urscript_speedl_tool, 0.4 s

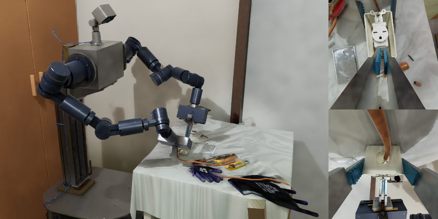R 92 839 1705, 32 65 69, -90 -1 43, 61. L 127 803 1779, -22 90 -37, -86 0 51, 5. Camera 871, 0 34 94, 100 0 0

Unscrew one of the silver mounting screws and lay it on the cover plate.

speedl(in_tool([0.000, -0.001, 0.000, 0.00, 0.00, 0.00]), a=5) # right
rq_move(109) # right
speedl(in_tool([0.001, 0.000, -0.001, 0.07, -0.01, -0.15]), a=5) # left
rq_move(255) # left
